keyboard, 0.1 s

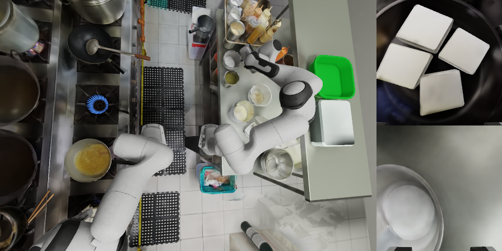R 570 908 572, -14 98 16, 63 21 -74, 41. L -528 968 -473, 0 100 1, -90 0 -43, 69. Camera 1045, 15 98 9, 99 -15 0

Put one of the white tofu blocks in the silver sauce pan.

R> x1 L> a1 f3 q2
